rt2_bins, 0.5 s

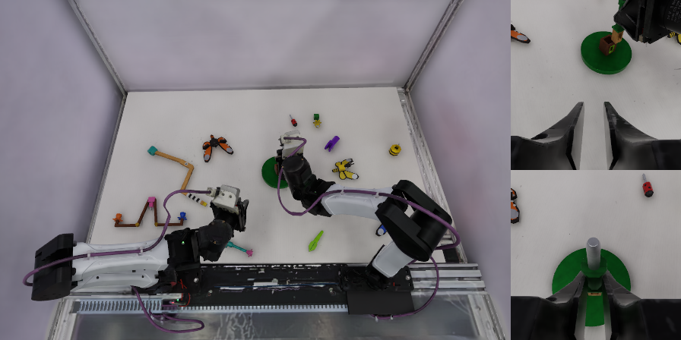R 351 -49 121, 92 21 -33, 23 -97 0, 15. L 187 77 167, 90 -37 -21, -36 -93 11, 19. Camera -150 17 968, 48 2 -88, -1 -100 -3

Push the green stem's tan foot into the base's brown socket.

0 128 128 116 129 129 128 255 129 118 132 136 116 113 202
